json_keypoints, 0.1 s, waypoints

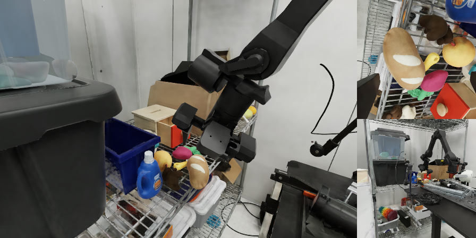R 445 -3 129, 44 -9 -89, 85 37 38, 86. Camera 256 324 357, 59 -72 -37, -77 -64 2
{"arm": {"points": [392.3, 8.3, 235.9, 400.2, -22.5, 108.6, 490.1, 16.7, 148.8]}}

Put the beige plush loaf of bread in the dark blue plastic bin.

{"arm": {"points": [387.3, 10.5, 201.7, 393.6, -31.4, 77.6, 477.3, 26.2, 107.6]}}
